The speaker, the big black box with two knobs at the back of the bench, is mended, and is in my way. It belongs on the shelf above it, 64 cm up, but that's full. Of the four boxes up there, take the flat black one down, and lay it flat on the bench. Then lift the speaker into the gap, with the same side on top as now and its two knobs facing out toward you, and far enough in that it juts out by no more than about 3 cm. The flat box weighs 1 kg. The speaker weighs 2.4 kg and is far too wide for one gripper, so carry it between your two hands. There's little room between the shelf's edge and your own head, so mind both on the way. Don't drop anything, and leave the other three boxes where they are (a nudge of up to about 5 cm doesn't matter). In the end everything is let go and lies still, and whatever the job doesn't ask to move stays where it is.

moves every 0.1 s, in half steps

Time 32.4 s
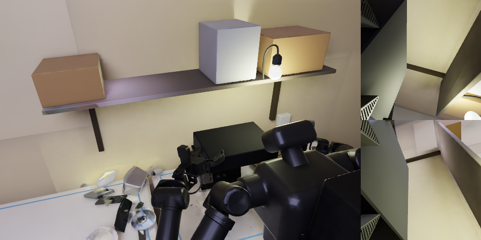C529 R588669496409502541540524588108e704688406 L533669482559500580578475442108e486694349

R492536439498496516500 L524540448507502487500
R494538437499496514500 L525544446505504489500
R496542437497498512500 L527548447502504490500
R495526452496496509500 L526530461501504494500
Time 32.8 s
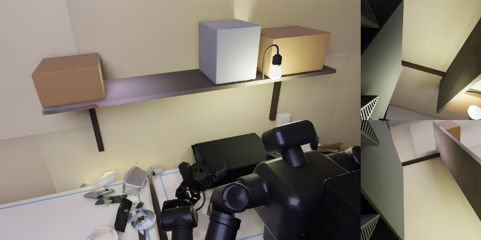C529 R590680488409497542540526588108e697687387 L534679473558495582578473443108e501696337

R498526454495494505500e499466459 L529532462497506495500
R502532447498494501500e502456457 L533538454496506499500
R502542447494494501500 L535542455495506497500
R506540448492494498500 L539538456492508500500
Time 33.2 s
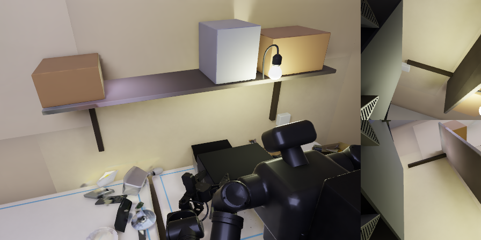C529 R592690480409501542540528587108e696680378 L537690466558500582578472445108e508691329

R508538447493492494500 L541542454489508502500e510458465
R508538448491492494500 L541538456489508502500
R509536453493494494500 L543540455489508502500
R509538451495494495500 L544538453491508502500
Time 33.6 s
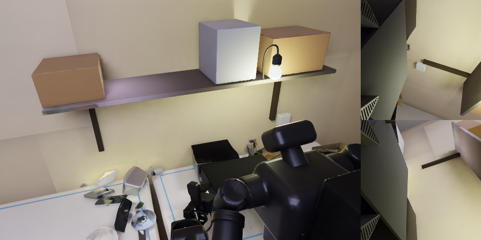C529 R596701472409510539540530586108e696671372 L541701458558510581579470447108e511684323

R507534454497494497500 L541534458494508501500
R505536454498494500500 L534534459496508499500
R503538451500494500500 L533540454499508498500
R502534455 L530536460499506498500
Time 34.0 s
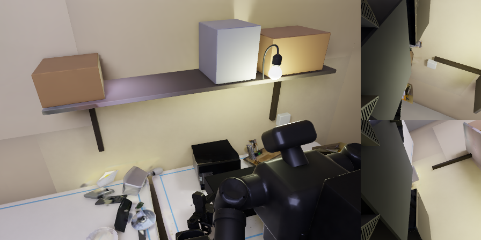C529 R600712464408515537540530587108e694667368 L545712450560515579579471446108e516679319

R502534455 L528538459501506496500
R501538451503496505500e492498492 L526540457505506497500
R498534456503496505500e498500500 L524538460503506497500
R498534456503494505500 L521538462503506497500
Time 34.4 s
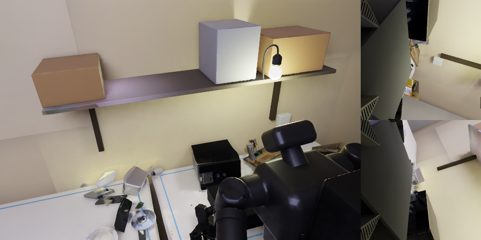C529 R602722457408514537540529587108e692667366 L548721443561515578578472444108e520678318

R499538452505494505500 L522544458505506497500
R496530462503496505500 L520536466503504497500
R496528464503496505500 L520532468503504497500e498504501
R497530460505496505500e499516506 L523536462507506497500e495508505
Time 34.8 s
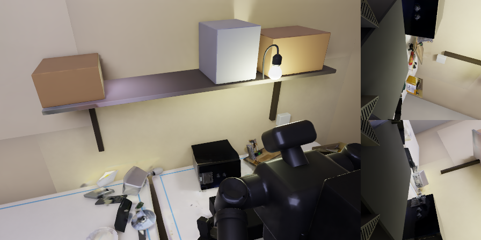C529 R605731449408513536539528588108e690669365 L549730436562513578577473443108e522679318

R494518472e509510512 L521524472504506499500
R490514479503496503500 L519520482
R488516479505496503500 L519522482504506499500
R490524483 L516528485
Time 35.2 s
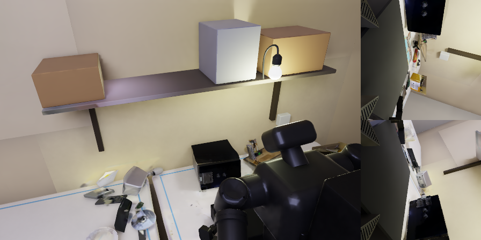C529 R606737446408513536539527588108e690672366 L551737432563513577577474441108e522682319

R488518491503496505500e503524515 L514524495e489516510
R487512495503496505500e506522518 L513518499e485514511
R485510492 L513516497
R486512491 L514518495
